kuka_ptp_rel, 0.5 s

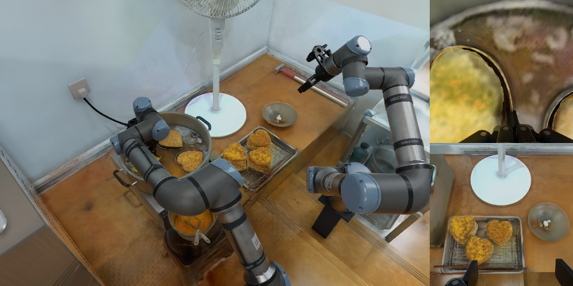R joints 45 -127 110 -95 -71 -42, 373 -429 548, 49 -2 -87, 0 -100 3, 87. L joints -97 -134 -57 -79 90 -30, 758 142 245, 0 0 -100, 38 -93 0, 2. Camera -78 540 1390, 45 -44 -78, -69 -72 0

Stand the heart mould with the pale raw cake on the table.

L: PTP_REL {A1 -0.04, A2 0.98, A3 4.86, A4 -5.85, A5 0.00, A6 -0.04}
L: GRIP(0.0)
